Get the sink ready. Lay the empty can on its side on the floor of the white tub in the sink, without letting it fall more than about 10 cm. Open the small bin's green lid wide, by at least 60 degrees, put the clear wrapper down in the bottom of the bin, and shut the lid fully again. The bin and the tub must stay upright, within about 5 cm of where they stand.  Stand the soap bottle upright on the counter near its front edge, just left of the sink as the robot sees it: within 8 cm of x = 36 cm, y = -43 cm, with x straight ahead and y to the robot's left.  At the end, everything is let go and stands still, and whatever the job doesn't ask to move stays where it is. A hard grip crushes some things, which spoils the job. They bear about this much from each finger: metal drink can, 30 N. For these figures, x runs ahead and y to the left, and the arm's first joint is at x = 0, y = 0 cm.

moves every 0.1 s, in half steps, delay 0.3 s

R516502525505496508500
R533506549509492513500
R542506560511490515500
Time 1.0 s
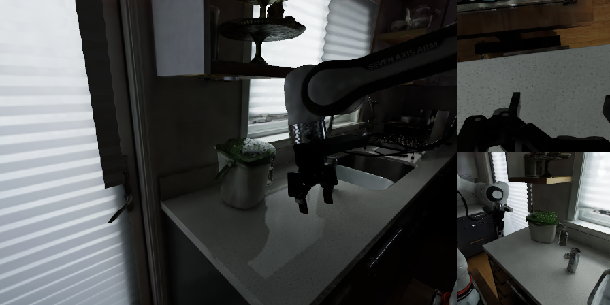C517 R559576373517596476414502449084e641485317

R555506571514488519500
R561506575516486523500
R566506578518486524500
R556504559516488519500
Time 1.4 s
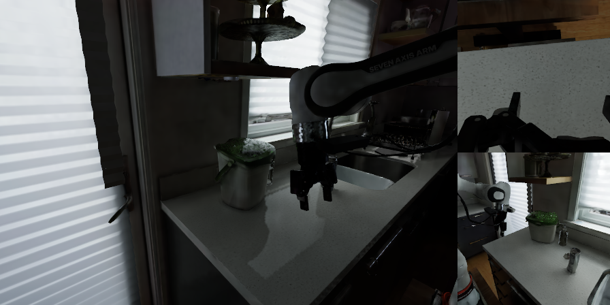C517 R561576379513597479416500446084e642486317

R556504559516488519500
R556506563516486521500
R561508573518486522500
R552506559516488519500
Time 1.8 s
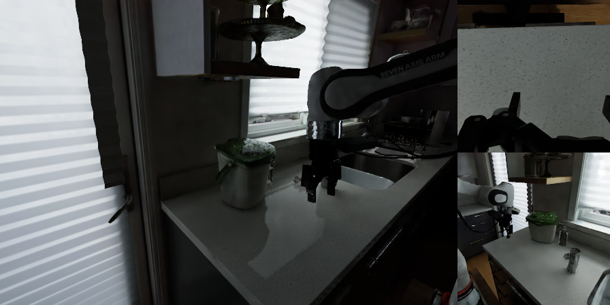C517 R569577390504599485419494442084e647487314

R554506559516488519500
R554506563518486520500
R559506573518486522500
R552504557516488519500
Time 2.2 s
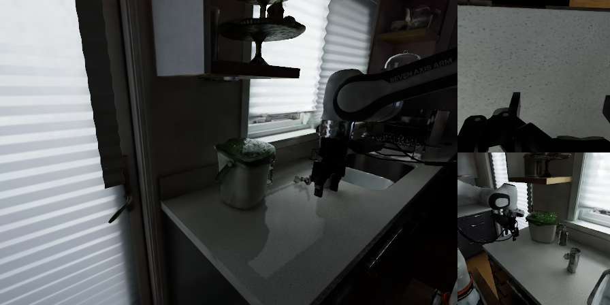C517 R576579400495599491423490437084e650488312

R552504559516488519500
R552504563518486520500
R557506571520486522500
R550506558516488519500
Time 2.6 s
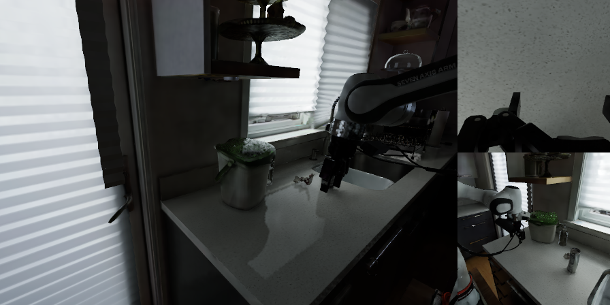C517 R583580410485599496428487432084e653489311

R550506558516488519500
R548504564518486520500
R551506573520486522500
R538506559516488521500
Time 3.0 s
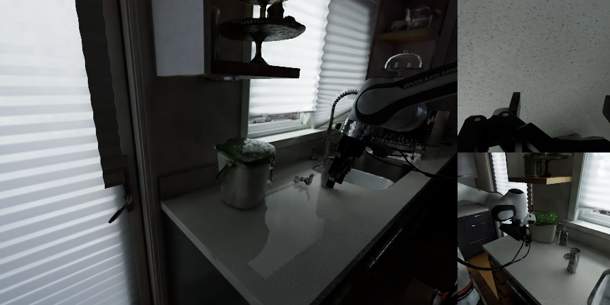C517 R590580420475597502433484427084e655489312

R534508561514488523500
R531508567516486525500
R538508579519486526500
R530504565514488521500
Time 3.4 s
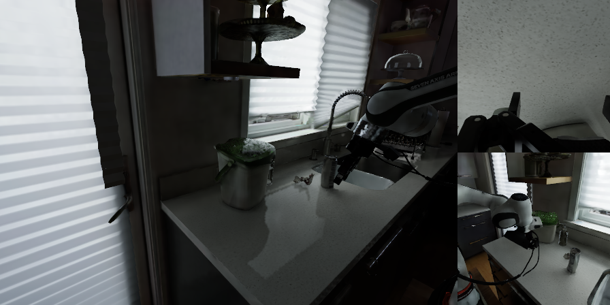C517 R598581429466594508439485422084e658490314

R533500571514488521500
R534498579516488523500
R539500591521488526500
R531500573516490519500
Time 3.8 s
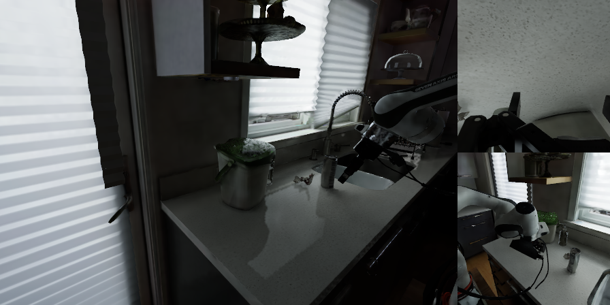C517 R604583438455588512446483418084e661490319

R533502573516490519500
R536500579518488520500
R543500588520488524500
R549502596523488528500
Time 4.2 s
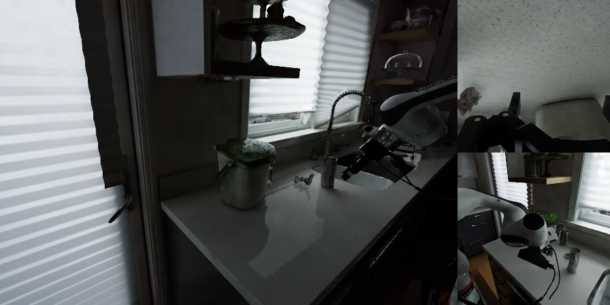C517 R610583447444581516452483414084e664490326

R551500596523486528500
R547496590521486528500
R547494590521484530500
R545490590523484532500
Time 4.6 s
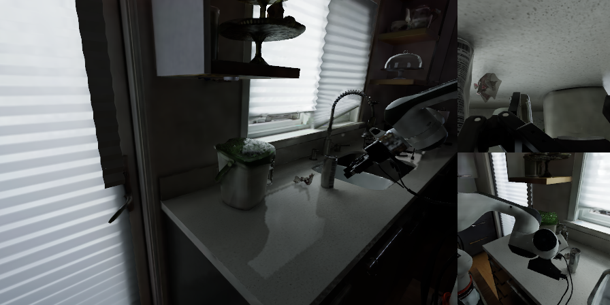C517 R617585458433571520458486410084e669492336

R540488587522484536500
R540488587522484540500
R540490583522484538500
R537494577522486536500
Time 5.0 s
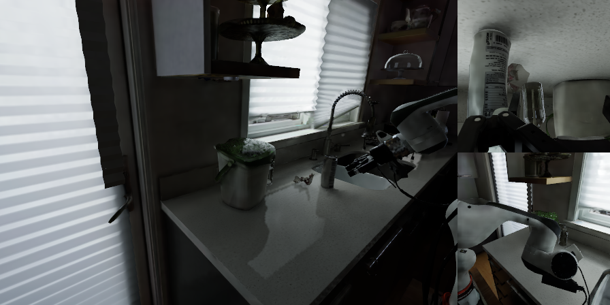C517 R625587471425562522465490407084e676498347

R532496565517488531500
R525496556515488527500
R523496548514488521500
R520496542514490517500
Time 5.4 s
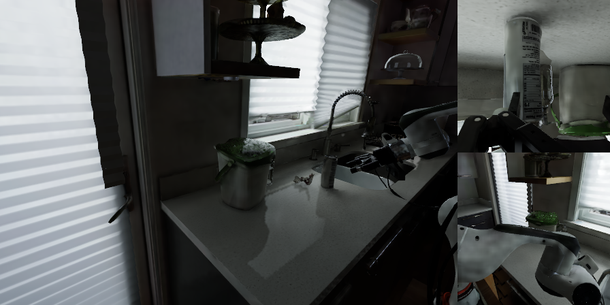C517 R632586481415548523471494405084e688509355

R518498537511492513500
R515498531509492511500
R515500527509492509500
R514500525509492509500
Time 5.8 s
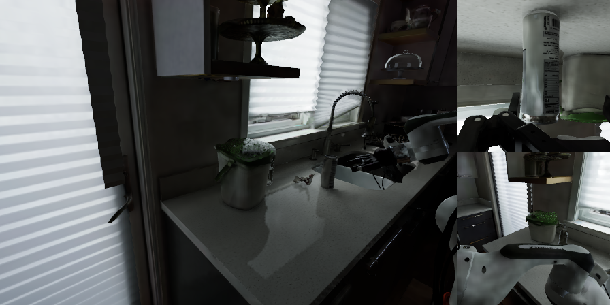C517 R635586487410538523474496403084e694519360

R514502525509494509500
R514502521507494507500
R509502515507494505500
R507502511504494504500
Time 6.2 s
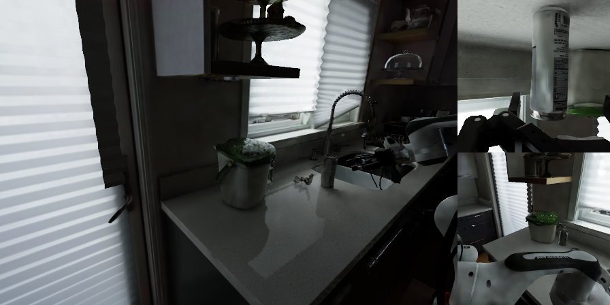C517 R636586490408534522476498403084e696524362

R505502510504494502500
R505502508504496500500
R505504506
R505502506
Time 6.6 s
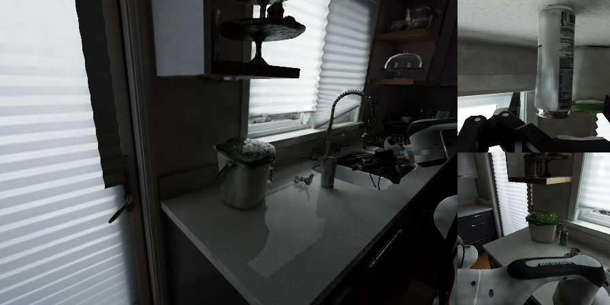C517 R637586491407531522476498403084e698527363

R502502504
hold
hold
hold
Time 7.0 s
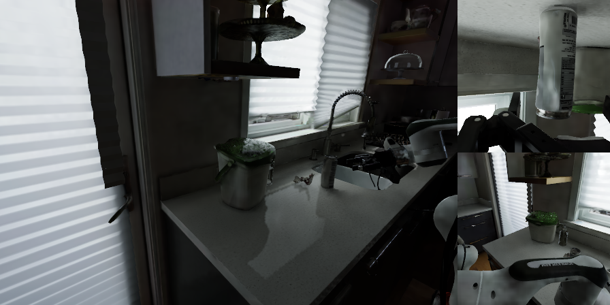C517 R638586492407531521478499402084e698528364

hold
hold
hold
R478506500
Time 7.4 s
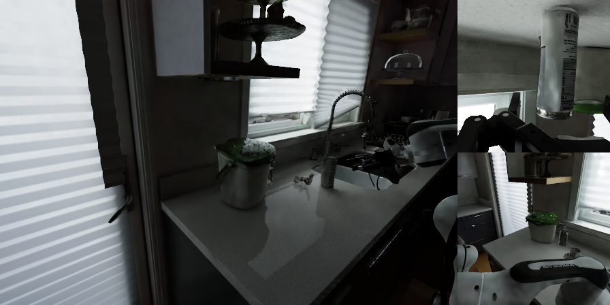C517 R638586492407531521478500402084e698528365

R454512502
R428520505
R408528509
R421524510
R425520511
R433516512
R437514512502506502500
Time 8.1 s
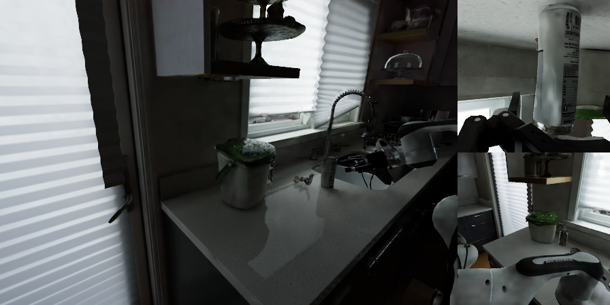C517 R629589493407531519480499402084e697529368

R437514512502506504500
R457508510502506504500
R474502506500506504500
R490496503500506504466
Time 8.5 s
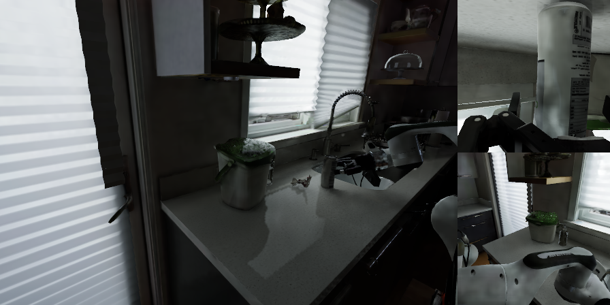C517 R618593495407532518481500402084e695530372

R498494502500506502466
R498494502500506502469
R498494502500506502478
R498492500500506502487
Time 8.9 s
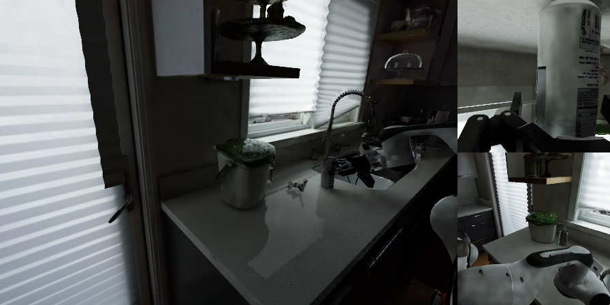C517 R614594495407532518481500402077e695531374

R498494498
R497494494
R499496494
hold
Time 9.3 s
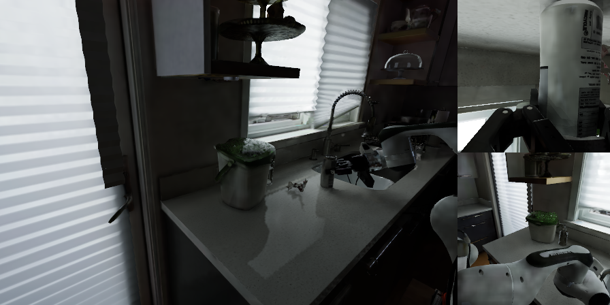C517 R614594496407532520479500402050e695531373

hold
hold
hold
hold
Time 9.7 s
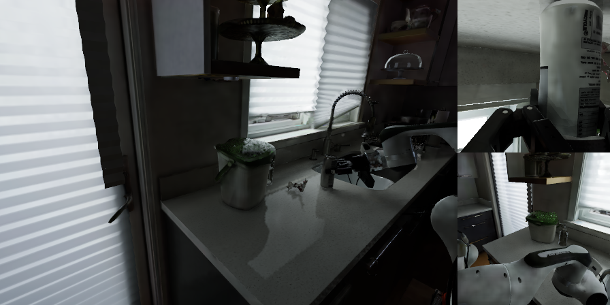C517 R614593495407531521478500402050e695531372

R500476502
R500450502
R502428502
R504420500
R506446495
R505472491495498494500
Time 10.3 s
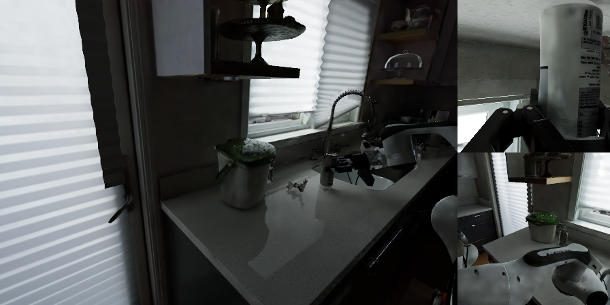C517 R613589496407529521478501402050e695530371

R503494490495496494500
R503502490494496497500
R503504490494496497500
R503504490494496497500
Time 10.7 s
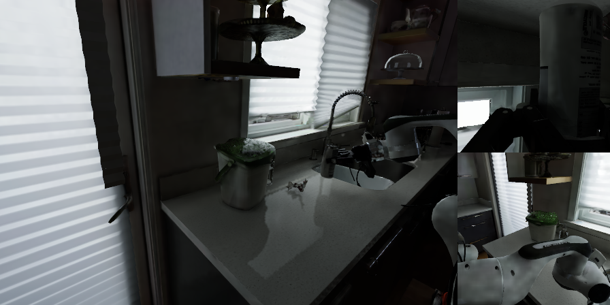C517 R614580497407529523477502403050e696528369

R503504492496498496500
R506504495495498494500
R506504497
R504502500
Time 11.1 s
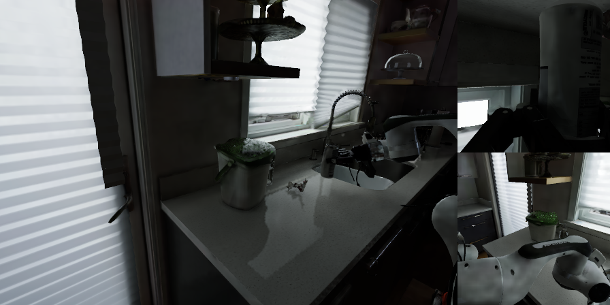C517 R613580496407529522478501403050e695528369

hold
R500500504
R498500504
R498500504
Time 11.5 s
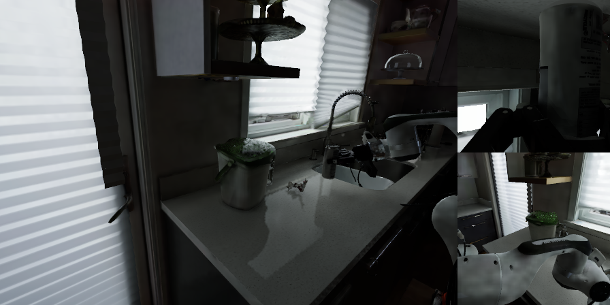C517 R614581495407531520478500402050e694526369

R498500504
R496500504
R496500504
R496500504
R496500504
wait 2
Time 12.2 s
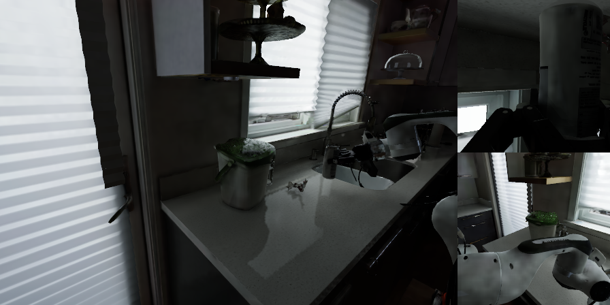C517 R614581495407532520478499402050e694525369

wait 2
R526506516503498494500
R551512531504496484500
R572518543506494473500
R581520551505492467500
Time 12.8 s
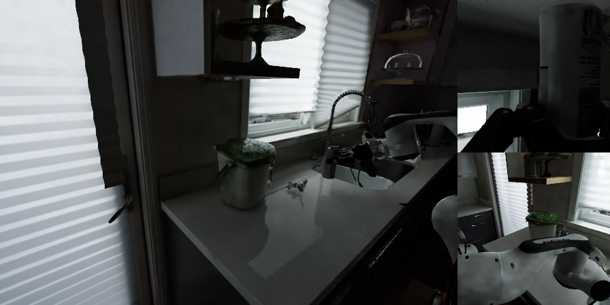C517 R614581496407532520478500402050e694526370

R583522552505492463500
R558516539503494470500
R558516539503494468500
R566518540502494462500
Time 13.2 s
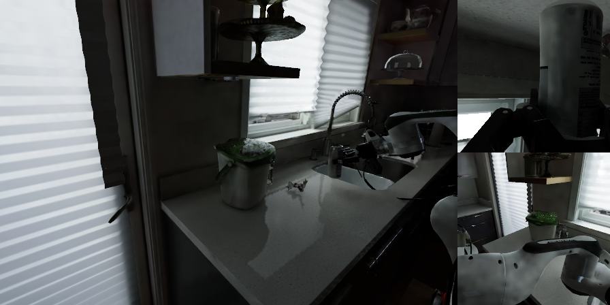C517 R624583502410540519481504402050e692527373

R572518541502494460500
R579516547502494456500
R583516548504494453500
R570512542502496458500
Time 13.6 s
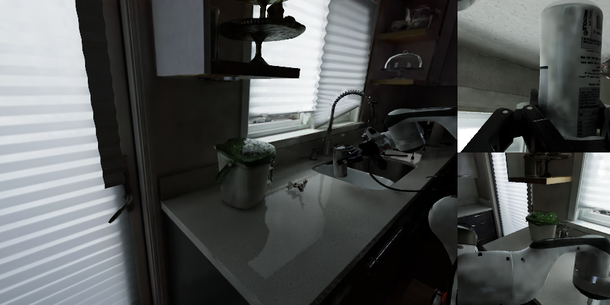C517 R633586508416552518485509402050e689528379

R575512545502496454500
R581512547503496449500
R583512550503496443500
R583510550502496442500
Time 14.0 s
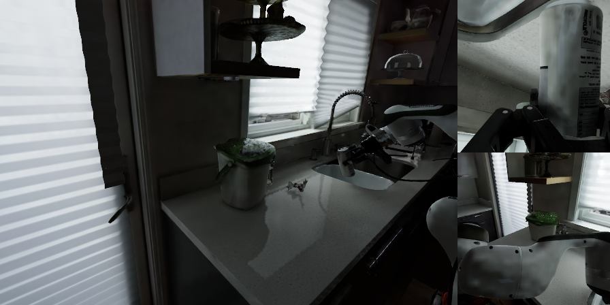C517 R643590514427566516490513401050e684529385

R577512549502496442500
R575514549502496442500
R575526547504498441500
R575538545504498441500
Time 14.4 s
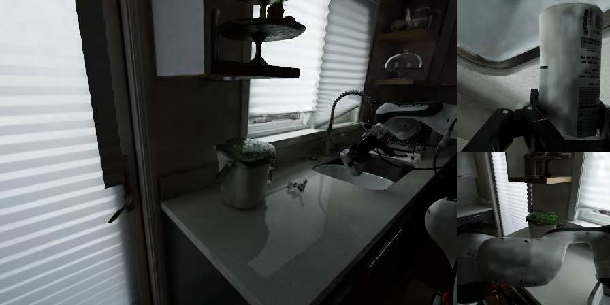C517 R654594521445582515496516401050e677530392

R568554540503498447500
R560566541506498453500
R552572541508500461500
R544582538509500469500
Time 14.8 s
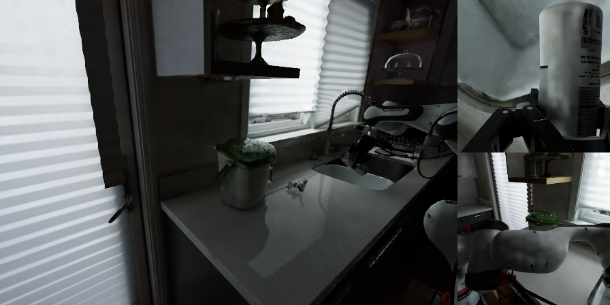C517 R663600526470594514504516401050e670532398

R537586533508500475500
R533590529508500479500
R525564526509500485500
R520564524509500487500
